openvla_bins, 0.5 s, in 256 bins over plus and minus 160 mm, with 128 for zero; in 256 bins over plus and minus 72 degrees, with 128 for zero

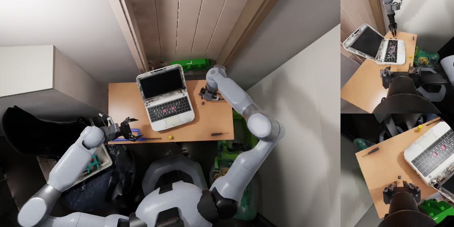R 206 -83 1355, -6 29 95, -93 -35 5, 28. L -164 77 1239, 63 -9 78, 34 92 -17, 87. Camera 1363, 0 -14 -99

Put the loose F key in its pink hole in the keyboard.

126 135 132 128 128 128 77 128 128 128 128 128 128 245
